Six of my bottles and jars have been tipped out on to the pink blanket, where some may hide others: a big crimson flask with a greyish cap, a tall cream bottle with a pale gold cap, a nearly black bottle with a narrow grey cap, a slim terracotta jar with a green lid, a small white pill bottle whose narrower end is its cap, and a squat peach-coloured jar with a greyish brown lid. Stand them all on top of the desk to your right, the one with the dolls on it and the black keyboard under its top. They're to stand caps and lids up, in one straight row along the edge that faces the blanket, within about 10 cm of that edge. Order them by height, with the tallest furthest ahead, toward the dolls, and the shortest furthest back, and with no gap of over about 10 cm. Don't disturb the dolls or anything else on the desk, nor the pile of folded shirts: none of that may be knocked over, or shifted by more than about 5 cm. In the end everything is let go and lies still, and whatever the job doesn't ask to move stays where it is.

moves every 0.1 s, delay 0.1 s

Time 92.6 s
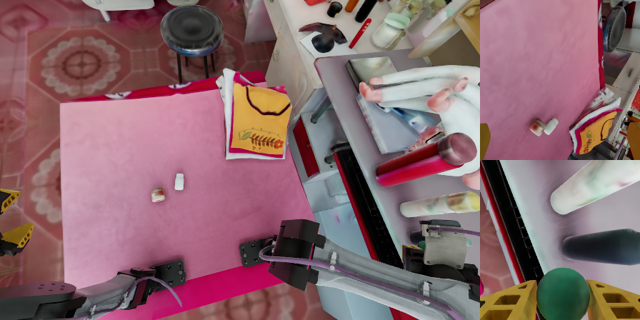C571 R612615235551573546585451483030 L386645260522566572511425565093

R525476492526513503490
R523477495526512505490
R522480497527512506490
R522482499527512507490
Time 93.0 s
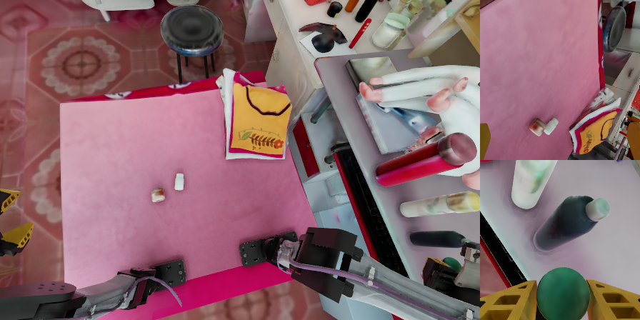C571 R622614229553567552584465460030 L386645260522566572511425565093

R522485500528512508490
R523487501528511509490
R525490501528511509490
R523495503525509508490
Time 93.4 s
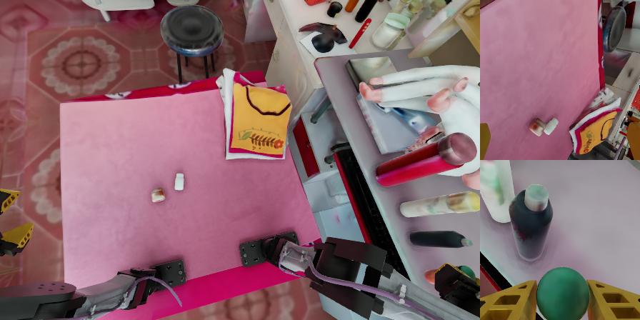C571 R628616226551562559582484445030 L386645260522566572511425565093

R519497506521508505490
R517497507517506502490
R513495507513504499490
R511496508510502497490
